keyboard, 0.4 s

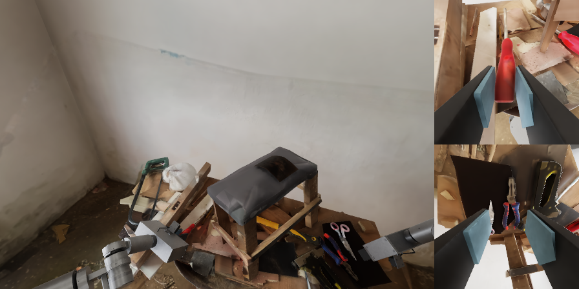R 488 648 345, -16 96 24, -95 -8 -31, 41. L -125 697 431, 44 70 56, 80 -1 -60, 21. Base. Camera 793, 0 57 82, 100 -1 0

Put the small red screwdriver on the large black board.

L> a55 r45 s30 k1 e16 j1 x16
